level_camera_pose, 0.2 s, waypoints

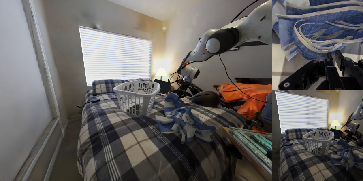R 416 294 820, -47 87 -17, -61 -18 77, 10. Camera 415, 0 24 97, 100 0 0
R604574455453587483439482577010

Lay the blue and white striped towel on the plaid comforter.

R605580465456587479436486576000
